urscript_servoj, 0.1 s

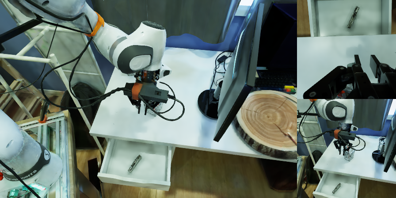R joints 35 5 -22 -142 -6 135 -43, 415 78 171, -17 -14 -98, -87 48 8, 23. Camera 303 -320 764, 20 59 -78, 95 -33 0
servoj([0.6191, 0.0843, -0.3879, -2.4708, -0.0975, 2.3564, -0.7540])
rq_move(188)

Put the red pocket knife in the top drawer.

servoj([0.6622, 0.1560, -0.3593, -2.3852, -0.1682, 2.3287, -0.6925])
rq_move(189)
